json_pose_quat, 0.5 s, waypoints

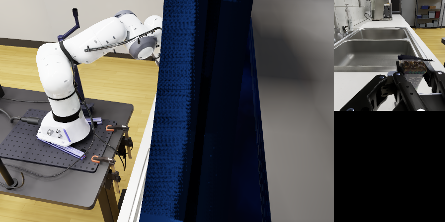R 439 216 302, 5 -100 -6, -100 -5 0, 34. Camera 572 -828 1223, -13 73 -68, 98 18 0
{"arm": {"position": [0.439, 0.216, 0.302], "rotation": [0.470, 0.529, -0.502, 0.497], "gripper": 0.034}}

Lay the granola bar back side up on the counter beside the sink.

{"arm": {"position": [0.435, 0.290, 0.239], "rotation": [0.386, 0.600, -0.570, 0.408]}}
